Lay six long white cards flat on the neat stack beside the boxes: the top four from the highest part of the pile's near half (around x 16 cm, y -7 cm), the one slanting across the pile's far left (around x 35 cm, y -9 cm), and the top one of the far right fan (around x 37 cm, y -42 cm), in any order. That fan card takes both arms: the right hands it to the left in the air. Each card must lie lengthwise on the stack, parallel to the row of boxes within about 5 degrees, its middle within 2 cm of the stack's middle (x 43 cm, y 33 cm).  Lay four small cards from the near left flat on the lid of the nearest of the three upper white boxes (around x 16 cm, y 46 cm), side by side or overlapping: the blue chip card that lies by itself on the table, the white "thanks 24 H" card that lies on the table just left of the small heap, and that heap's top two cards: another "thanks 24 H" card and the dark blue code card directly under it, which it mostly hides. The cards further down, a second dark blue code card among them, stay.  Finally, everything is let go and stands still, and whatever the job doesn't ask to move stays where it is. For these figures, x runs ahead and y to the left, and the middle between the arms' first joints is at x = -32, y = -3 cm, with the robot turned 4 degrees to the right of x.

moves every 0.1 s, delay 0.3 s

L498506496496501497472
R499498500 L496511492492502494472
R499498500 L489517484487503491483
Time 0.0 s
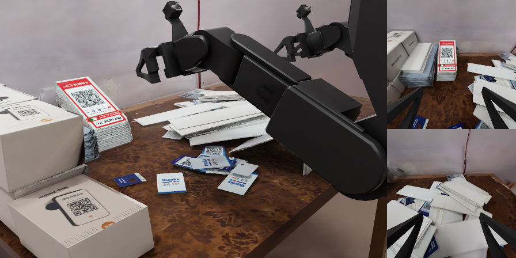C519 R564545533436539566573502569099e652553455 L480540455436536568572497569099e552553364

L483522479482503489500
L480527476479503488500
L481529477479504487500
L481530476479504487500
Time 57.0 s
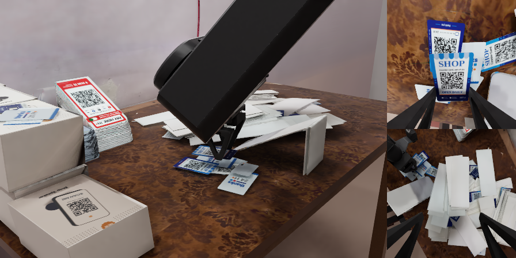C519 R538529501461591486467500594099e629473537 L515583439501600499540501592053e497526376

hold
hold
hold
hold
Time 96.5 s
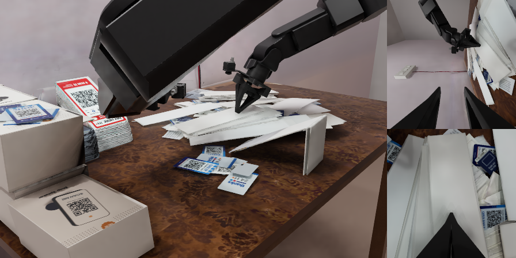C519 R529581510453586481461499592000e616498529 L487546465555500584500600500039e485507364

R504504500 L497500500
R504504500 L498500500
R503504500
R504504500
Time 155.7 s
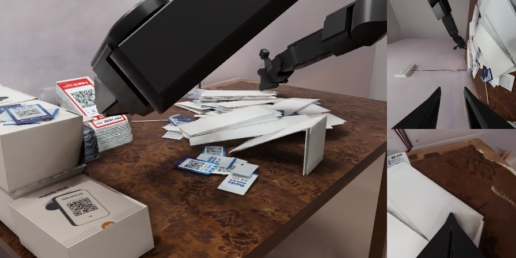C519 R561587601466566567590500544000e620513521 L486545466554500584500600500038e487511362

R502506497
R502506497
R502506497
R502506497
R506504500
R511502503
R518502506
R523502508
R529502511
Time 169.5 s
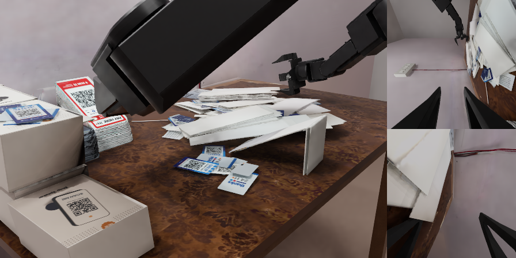C519 R575576605433527569481404519098e633510525 L485545466554500584500600500038e487511362

hold
R501500500500500500491
R501500499500500500491
R502500499500501500484
R500500498500500500490
R501499499500499500485
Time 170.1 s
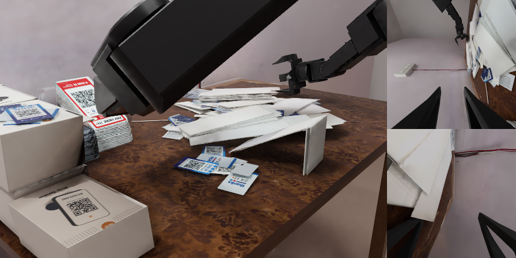C519 R575576605433527569481404519089e634510525 L485545466554500584500600500038e487511362

R503498501500500500491
R504498501500500500495
R503498501
R503499501
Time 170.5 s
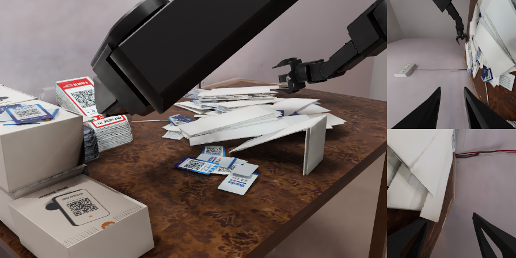C519 R574577604433527569481404520070e634510525 L485545466554500584500600500038e487511362

hold
hold
hold
hold
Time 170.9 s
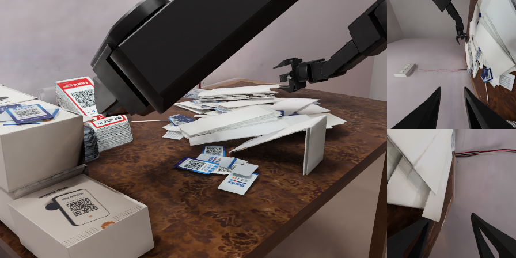C519 R575576604433527569481404520070e635510525 L485545466554500584500600500038e487511362

hold
R500500501500501500485
R499500501500501500485
R499500500500500500477
R498499500500500500486
R499499501500500500478
R498499500500500500486
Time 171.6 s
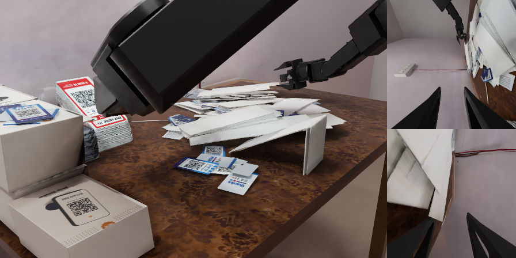C519 R575576604433527569481404520043e635510525 L485545466554500584500600500038e487511362

R498499501501500500481
R498499501500500500489
R499500501500500500488
R498499501501500500494
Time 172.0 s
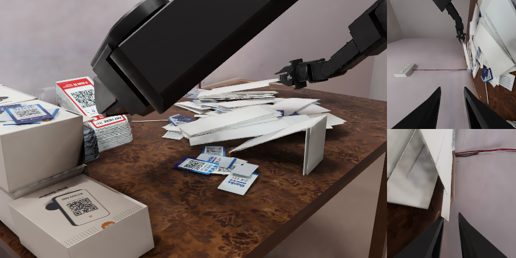C519 R575576604433527569481404520017e635510525 L485545466554500584500600500038e487511362

R499499502501500500490
R498500500500500500494
hold
R498500499
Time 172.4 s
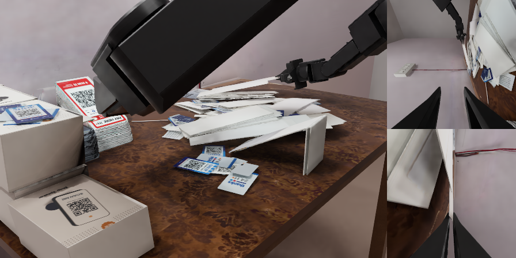C519 R576577605433527569481404520001e635510525 L485545466554500584500600500038e487511362

hold
hold
hold
hold
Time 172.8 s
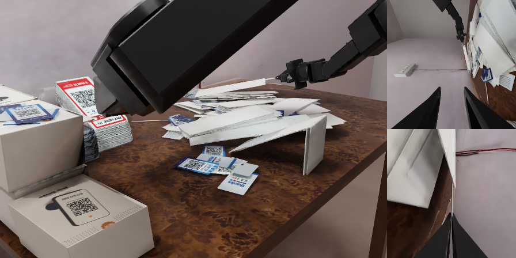C519 R576577605434527570481404519001e635510525 L485545466554500584500600500038e487511362

hold
R504500498502501500499
R509500498504502500499
R513499498504502501499
R519503497504503500499
R525503498504505499499
R526502499503506499499
R525501497503505499499
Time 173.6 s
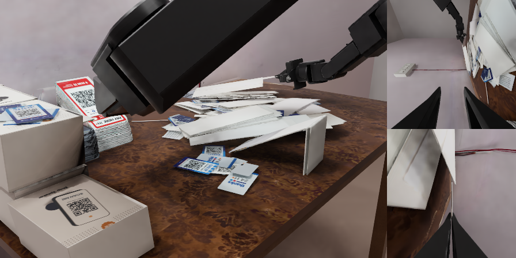C519 R577576604435522573483403515001e636510524 L485545466554500584500600500038e487511362

R525501496503505499499
R525502496503506499499
R525502496503506499499
R524501496502505499499
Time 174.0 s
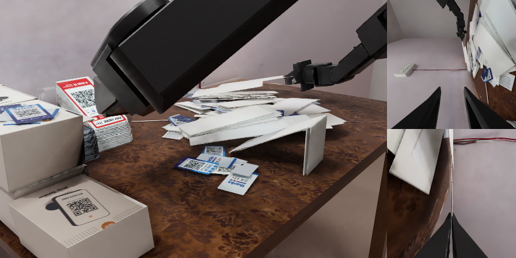C519 R586575603443519580484402511001e642511524 L485545466554500584500600500038e487511362

R525501496502505499499
R525500497503505499499
R523501497502505499499
R515502497501503499499
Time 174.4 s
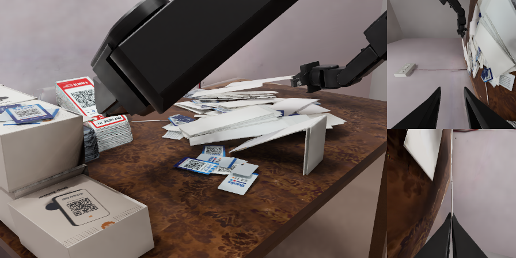C519 R593575602450516585484402509001e647511523 L485545466554500584500600500038e487511362

R508500499
R506500500
R505500501
R506500501
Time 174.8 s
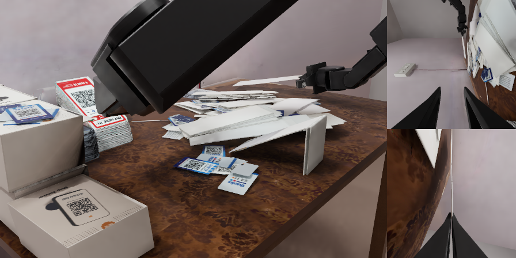C519 R596576601453515587484402508001e649511523 L485545466554500584500600500038e487511362

R506500501
R506500501
R505500501
R504500501
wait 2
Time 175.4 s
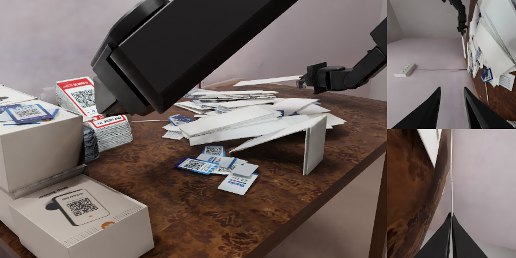C519 R597576601453515587483402508001e649511523 L485545466554500584500600500038e487511362

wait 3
R499490499501499502499
R498481499502498505499
R496473495503496507499
R492471491503495508499
R480472478501490507499
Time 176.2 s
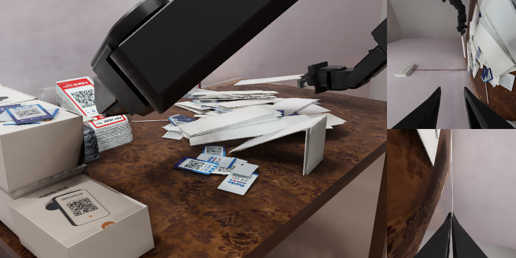C519 R598572601451511587487401505001e653509524 L485545466554500584500600500038e487511362

R473475467500487506499
R467476458500484506499
R464479453500482505499
R462482450499482504499
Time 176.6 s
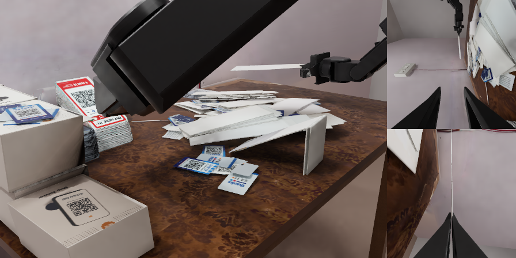C519 R593562595442505581493400501001e658505525 L485545466554500584500600500038e487511362

R463482451499482504499
R461484449499481504499e506498499
R459485448499480503499e502501499
R459487448499481504499
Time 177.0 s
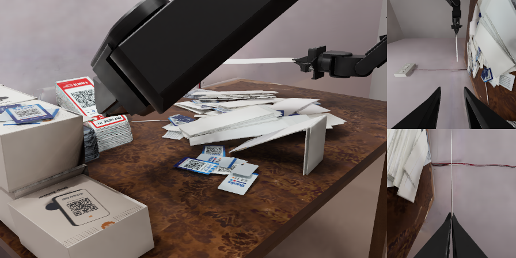C519 R581556577424502565497400500001e662501525 L485545466554500584500600500038e487511362

R459492445499481502499
R457495445498481502499
R453494440498479502499
R451489443499479503499
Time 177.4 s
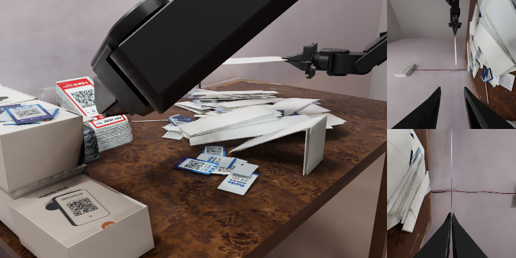C519 R568553557410501544498400498001e662501525 L485545466554500584500600500038e487511362

R453487446500479503499
R457490449500481502499e479511500
R460491451500483502499e478512499
R466488461499487504499
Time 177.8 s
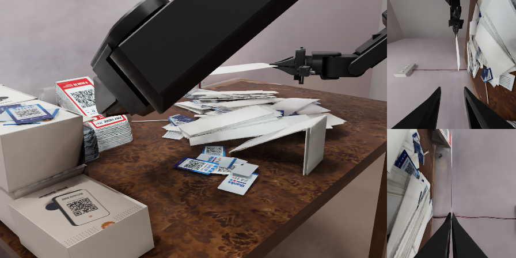C519 R551553532401502513497400499001e655505525 L485545466554500584500600500038e487511362

R472491467499488502499
R478491478500491502499
R482490484501493502499
R488493491501496501499
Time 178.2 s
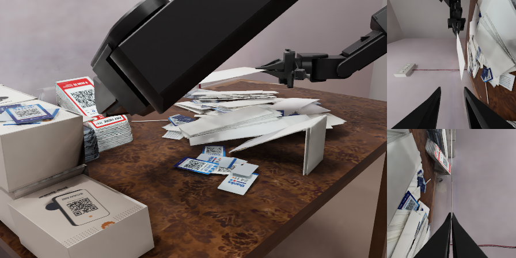C519 R541553519400502496498400501001e650507525 L485545466554500584500600500038e487511362

R492494496
R494494498
R494493498
R494494498
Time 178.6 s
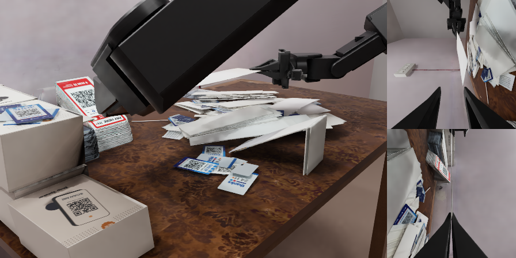C519 R538552515400501491499400500001e647508525 L485545466554500584500600500038e487511362

R495494498
R497497497
R499499498
hold
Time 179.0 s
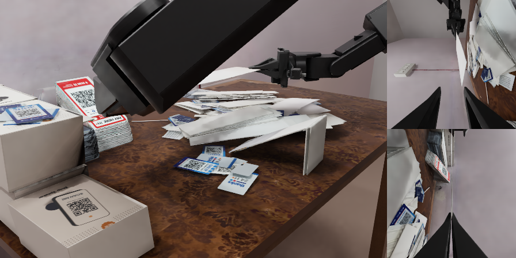C519 R537551515400500490500400500001e646508525 L485545466554500584500600500038e487511362

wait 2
L505508505500500500496
L511517511
L516519517
L517516518
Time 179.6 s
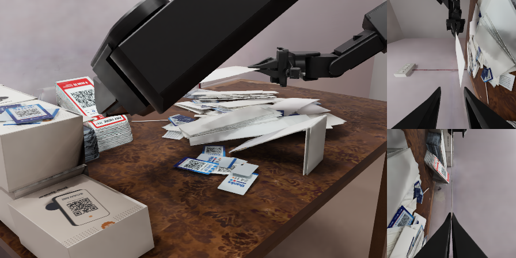C519 R537551515400500490500400500001e646508526 L486545466554500584500600500038e487512364

L513510515
L510507513
L506505507
L502502503
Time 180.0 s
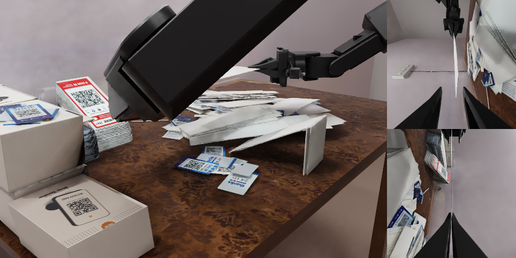C519 R537551515400500490500400500001e646508526 L491550473554499584500600501035e489515368

L499502500500500500465
L499502500500500500465
L498502500499500500479
L499502500
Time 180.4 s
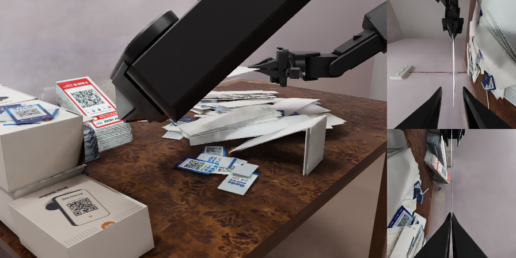C519 R537550515400500490500400500001e646508526 L493551475554499584501600501011e489516370

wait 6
R500500500500500500534
R500500500500500500534
R500500500500500500526
R500500500499500500506
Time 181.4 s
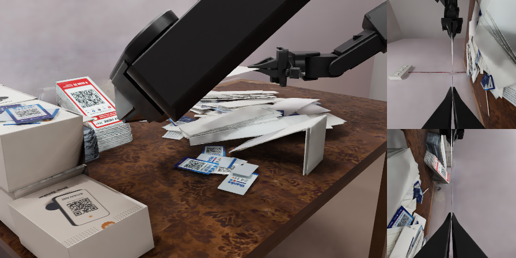C519 R537550515400500490500400500009e646508526 L493551475554499584501600500001e489516371

hold
hold
hold
R513500502
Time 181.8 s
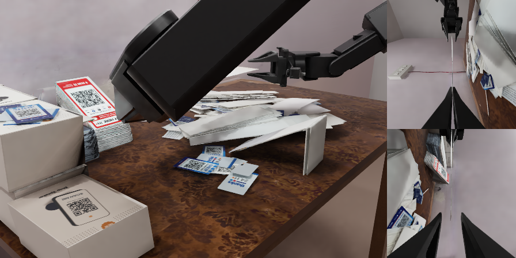C519 R537550514401500490500400500034e647507526 L493551475554500584501600500001e489516371

R526500504
R538504516493506498540 L491497492501499500499
R545513527485512495540 L481495483501498500499
R534514528480514495540 L471495478500485500499
R520508530478516496533 L464496476499473501499
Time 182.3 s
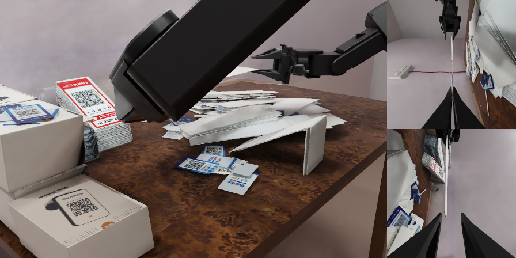C519 R545550519400500495500400507057e651506526 L493551474555499583501600501001e489515367

R511504532478516497522 L479496474500474500499
R511504530478516497509 L491494481502476500499
R515507533479517495500 L492490486503476500499
R515507533478516495500 L487490483502475500499
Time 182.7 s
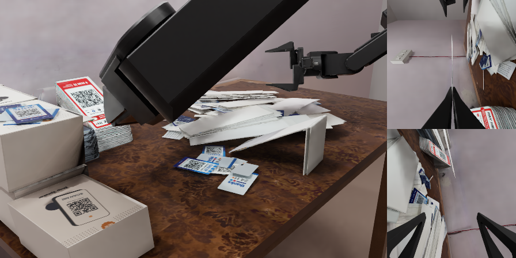C519 R551553530401506513499407536098e658504525 L478551467525501597500600499001e490514359

R514505533478516497500e513498497 L480493479502474500499
R513504534479517497500e512498497 L478494478502475500499
R514505535478517497500 L476497478501475500499
R515506534479516496500 L473497477501474501499
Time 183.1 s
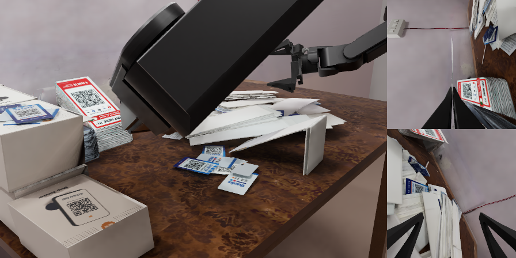C519 R555557543407521532505424564099e661503525 L469549461485499599500600501001e493514350

R515504539480517495500 L471497476501473501499e512509490
R514502542480518496500 L471498477502473500499
R513498547481519497500 L472501478503474499499
R513499546481518496500 L472504480502474499499
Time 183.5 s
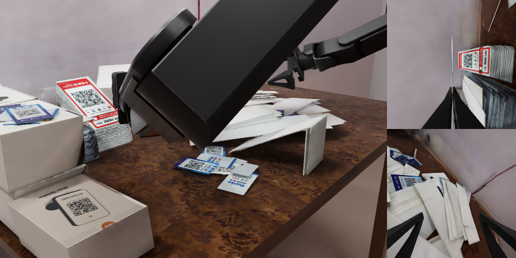C519 R559562552418541541518451585099e663502525 L456549451446498584498600500001e496516345

R513501545480518496500 L468518476501476500499
R511501544480519497500 L466532474500479500499
R509501540482517497500 L471535477498484499499
R508502537483515497500 L479526482498490500499
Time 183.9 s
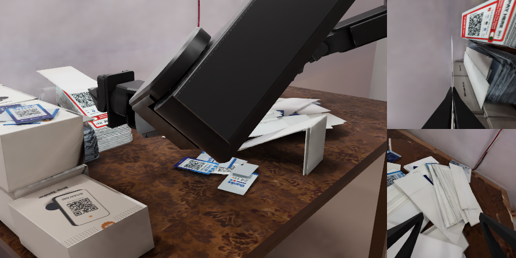C519 R564564567433560543537477590099e661499526 L444549444420495560497600504001e500521347

R508500531488512498500e490504501 L488511488499495501499
R507499526493510499500e493504500 L493504494
R505500514496506500500 L497498498
R505503506498503500500 L497498499
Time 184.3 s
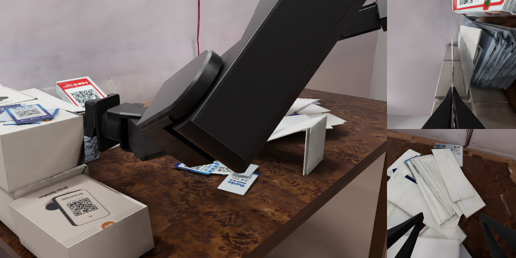C519 R567565579444574538555498584099e657499528 L437561437412498547498600502001e503526351

R502499504 L497499499
R501499503 L498499499
R502500503
R502500503
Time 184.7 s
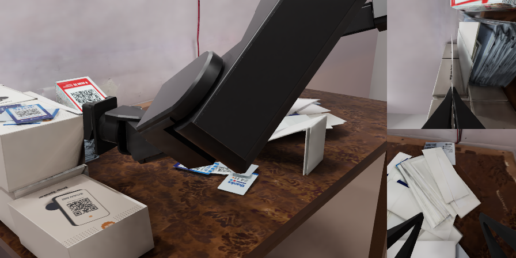C519 R567566580446575538557500582099e656500528 L436560436412497547498600502001e503526351

R502500503
R501500503
hold
hold
hold
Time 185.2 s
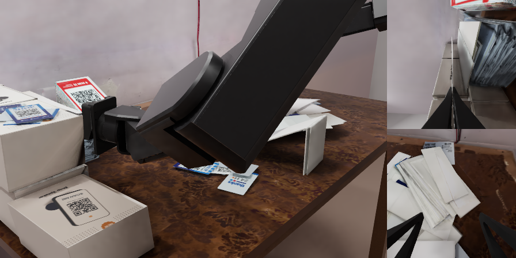C519 R568566581446575538558500582099e656500528 L436560436412497547498600502001e503526351

hold
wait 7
R493503506501504500460 L501508503
R486507512502509501460 L502515505500501500499
R473512519503515502460 L502519505
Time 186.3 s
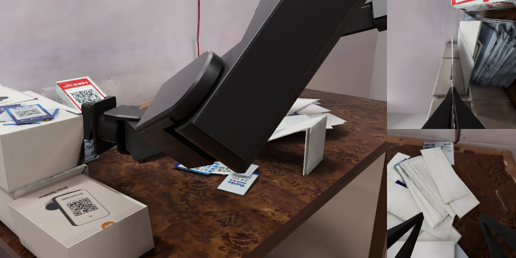C519 R568566581446575538558500582099e654501527 L436560436412497547498600502001e503527352

R468517524503518502460 L502517504
R467519527503520502460 L500512503
R471519530503521502465 L499511504
R477518530502521501484 L501508503
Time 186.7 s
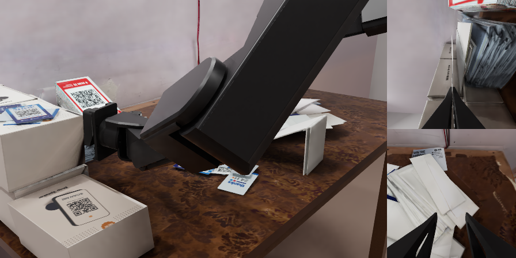C519 R559570588452572550572500569034e642505527 L436564437412496546497600503001e504528354

R481519530502520500500 L502506503
R494521516501514499500 L502503503500502499524
R510526504500509497500 L502503503500502499524
R521528497499505497500 L502502501500500499518
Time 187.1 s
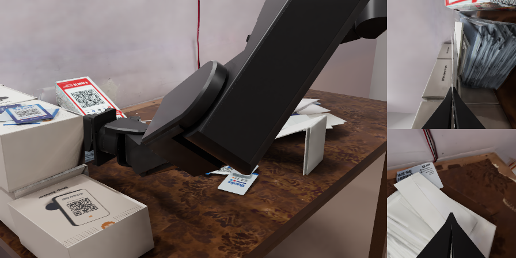C519 R545575598463567565587501549000e619508524 L435566437411496546497600502001e504529356

R525530494498504497500 L501503501
R516527489 L502502502
R514523490 L502502502
R511518491 L510502496
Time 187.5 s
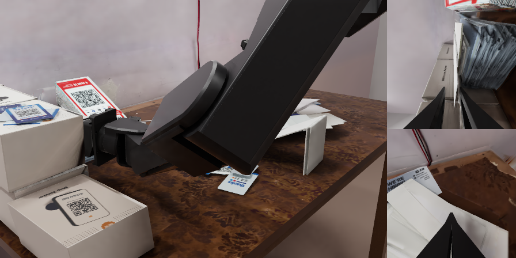C519 R545580599468566568591501542000e607508521 L435566437412496547497600502023e504529356

R510517492 L517501489
R507513493 L522500488
R507510495 L522500486
R506507497 L514496493
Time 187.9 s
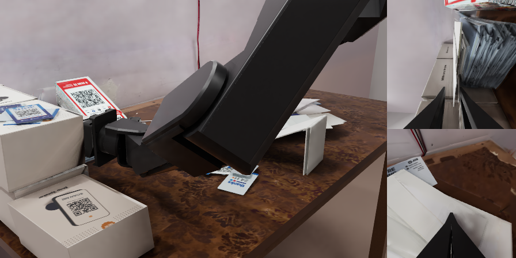C519 R547585596469567568591500541000e608510519 L437567436411497546498600503023e505529354

R505507497 L508495499
R506508497 L504495502
R506508497e506507497 L503496501
R506507497 L503496501
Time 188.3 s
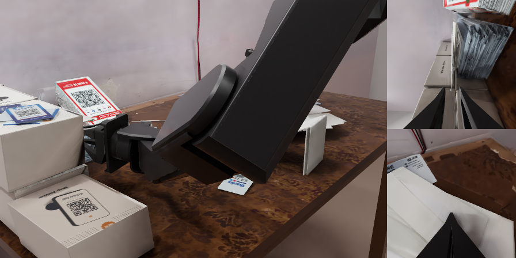C519 R547586596469567568591500541000e608511519 L442568433411497546499600503023e507530350

R504507496 L503496501
R502506496 L502498500
R502506496 L501500498
R503505497
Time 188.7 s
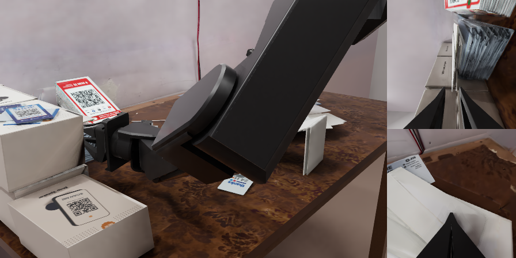C519 R548586596469567568592501540000e609512519 L442567433412497547498600503023e507529350

R503505498
R503504498
R503505498
R503504498
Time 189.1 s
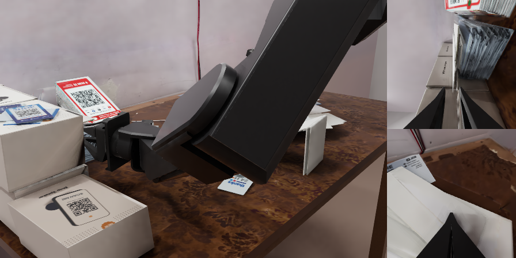C519 R548586596469566568591500541000e610512519 L442567433412497547498600503023e507529349

R503504498
R502504498
R502504498
R502504498
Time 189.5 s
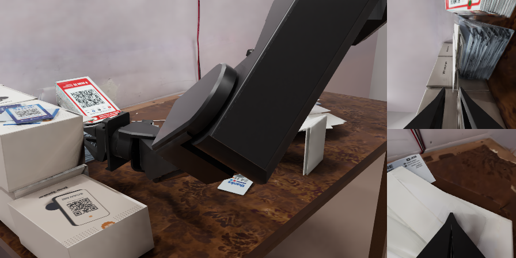C519 R548586596469566568591500541000e611513519 L443567433412497547498600503023e507529349

R502504498
R502504498
R502504498
R505503494500497499500 L502500500501498496526
R508501489500493499500 L503499499502495491526
R510502485500489500500 L506497499505490483516
R510502485500488500500 L508493500506487478500
R510502484500488499500 L509487503509485475500
R510502484500487498500 L509485504510484474500
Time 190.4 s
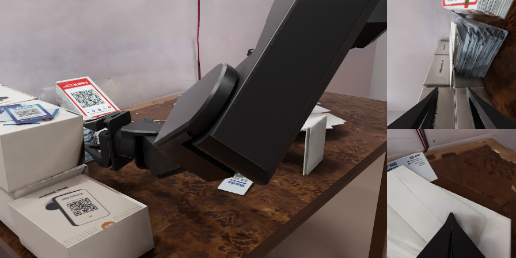C519 R550586593463566565588501548000e618515519 L444569431408509539511599504048e507529348

R509502485500488498500 L504487504510484474500
R508502487500490498500 L498490504510484473500
R504503492500494499500 L494491505510483473500
R502503495500497499500 L492489506510482474500
